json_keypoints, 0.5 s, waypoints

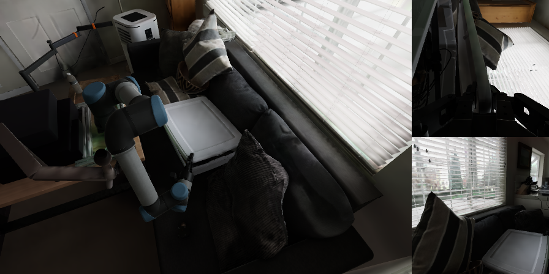R 373 -332 237, 55 82 12, -3 -12 99, 13. Camera 202 -972 1180, 24 60 -76, 92 -38 -1
{"arm": {"points": [306.3, -430.9, 222.5, 373.3, -329.9, 220.5, 372.2, -334.0, 253.2]}}

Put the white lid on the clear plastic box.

{"arm": {"points": [288.5, -455.9, 212.1, 355.7, -353.8, 212.5, 352.5, -362.5, 258.0]}}
